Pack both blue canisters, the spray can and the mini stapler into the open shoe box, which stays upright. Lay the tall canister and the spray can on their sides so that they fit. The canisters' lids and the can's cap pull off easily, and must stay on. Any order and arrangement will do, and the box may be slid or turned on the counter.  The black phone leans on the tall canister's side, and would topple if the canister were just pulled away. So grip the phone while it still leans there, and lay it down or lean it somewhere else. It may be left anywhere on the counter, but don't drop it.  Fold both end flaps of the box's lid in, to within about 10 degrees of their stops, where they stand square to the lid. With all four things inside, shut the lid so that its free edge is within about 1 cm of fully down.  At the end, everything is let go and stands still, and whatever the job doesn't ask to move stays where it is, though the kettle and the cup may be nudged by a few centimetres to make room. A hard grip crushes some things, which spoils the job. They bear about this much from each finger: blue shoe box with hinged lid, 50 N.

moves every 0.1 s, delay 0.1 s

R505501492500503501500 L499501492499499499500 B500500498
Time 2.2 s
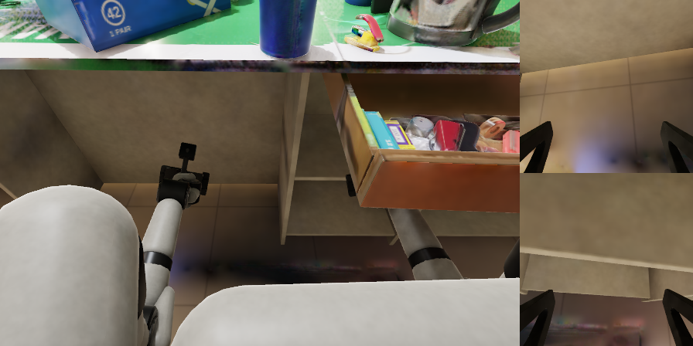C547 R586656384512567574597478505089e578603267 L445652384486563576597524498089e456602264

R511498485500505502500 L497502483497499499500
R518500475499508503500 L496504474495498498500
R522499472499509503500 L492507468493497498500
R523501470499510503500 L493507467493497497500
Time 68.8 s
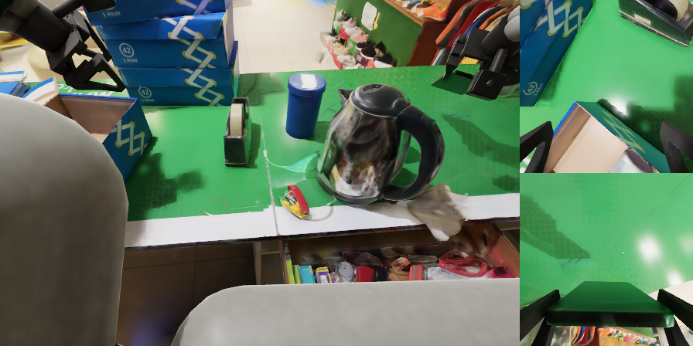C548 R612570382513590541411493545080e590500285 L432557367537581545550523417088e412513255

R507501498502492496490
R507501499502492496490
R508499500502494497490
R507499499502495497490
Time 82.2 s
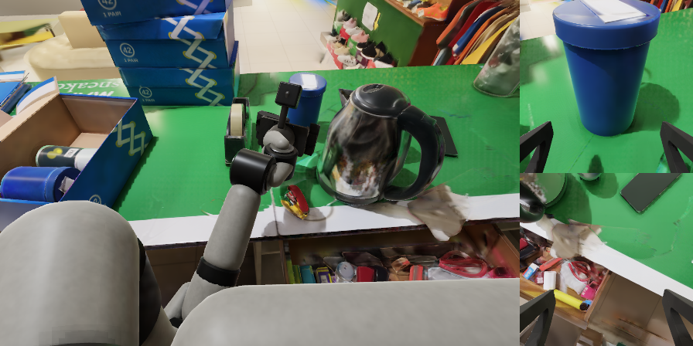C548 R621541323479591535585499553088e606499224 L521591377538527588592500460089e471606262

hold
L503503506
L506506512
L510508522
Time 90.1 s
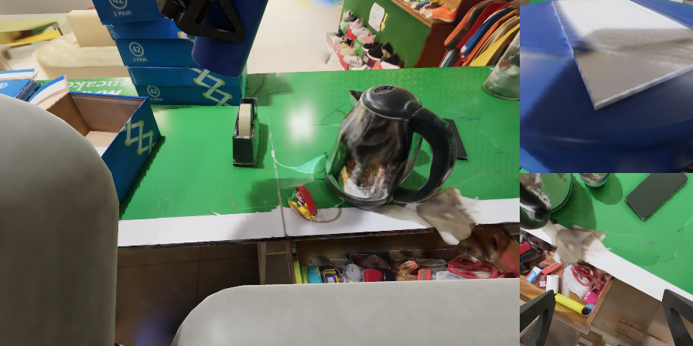C548 R620542321479591535585499553088e604500221 L490533351572564525534499406081e414535277

B505519514
B505519514
B505519514
B505519513
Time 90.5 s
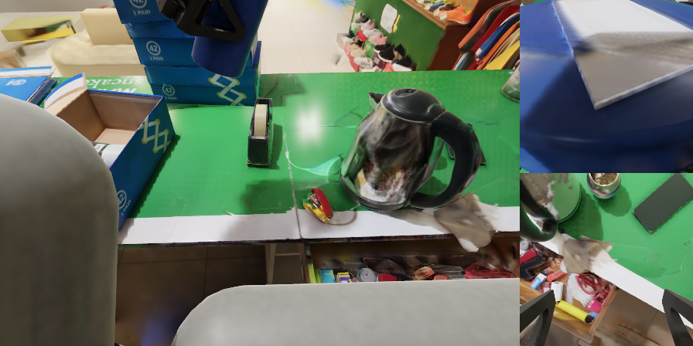C548 R619543323479591535585499553088e605501223 L489534353572564526534499406081e414536277

B505519513
B504519514
B504519514
B504519514
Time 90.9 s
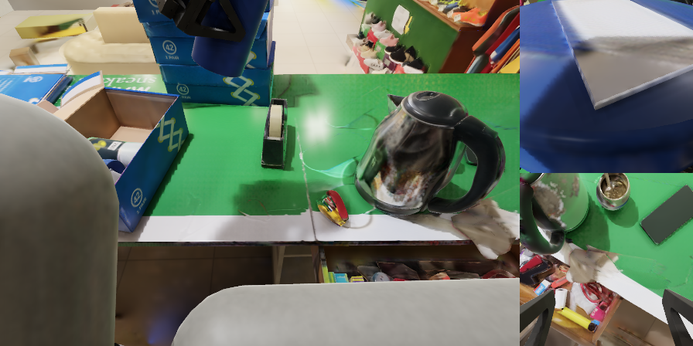C548 R620543321479591535585499553088e604501221 L490535351572564525534499406081e414537276

B505519514
B505519514
B505519514
B505519514
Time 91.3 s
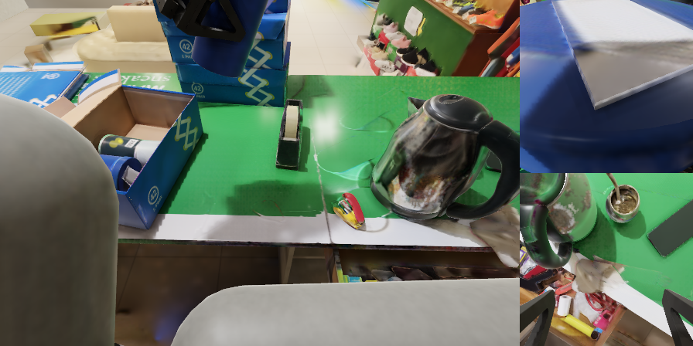C548 R620543323479591535585499553088e605501223 L490534353572564525534499406081e415537278

B505519514
B505519514
B505519514
B505519513
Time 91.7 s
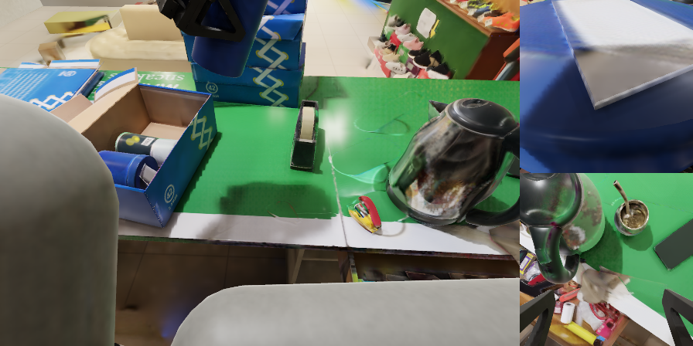C548 R621541319479591535584499554088e607499220 L490533348572564526535499406081e416535273

B505519513
B505519513
B505519514
B505519514
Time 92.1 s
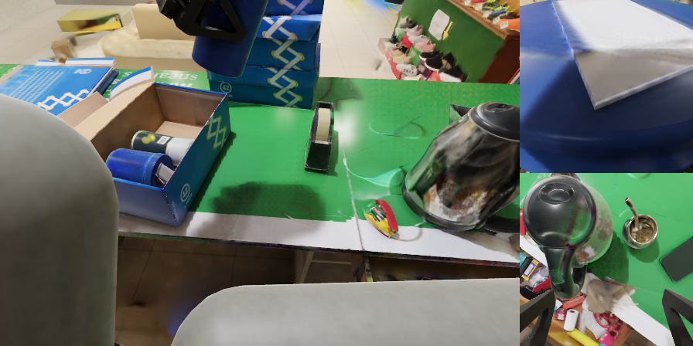C547 R625543324479591535585499553088e611501224 L495534353572564526535499406081e420536277

B505519514
B505519514
B505519514
B505519514
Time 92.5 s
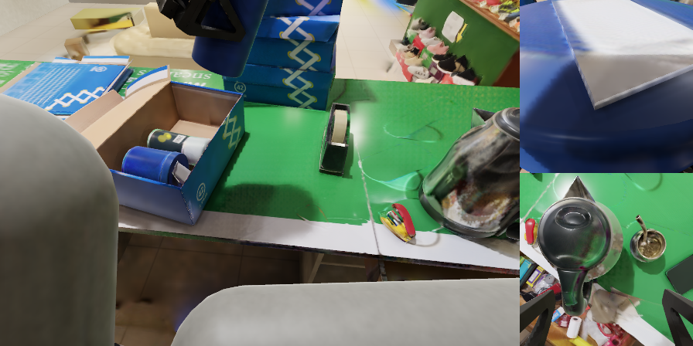C547 R619541325479591535584499554088e605499225 L489532354572564526535499406081e415535278

B505519513
B505519513
B505519514
B505519514
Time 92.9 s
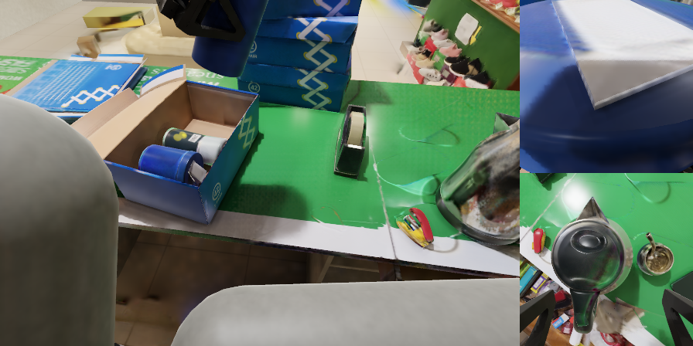C548 R622543325479591535585499553088e607501225 L492534355572564526534499406081e417537280

B505519514
B505519514
B505519514
B505519514
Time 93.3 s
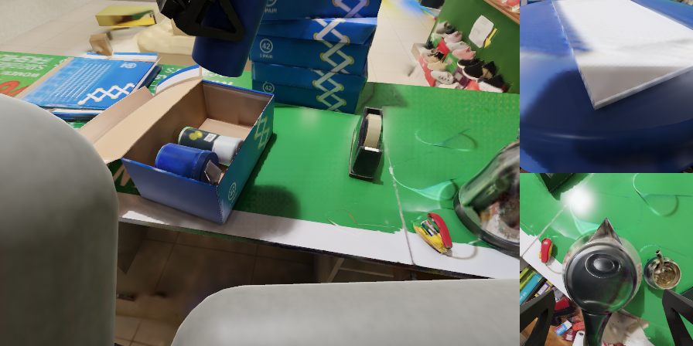C548 R620540320479591535585499553088e605499220 L490532350572564525534499406081e415534275

B505519513
B505519513
B505519514
B505519514
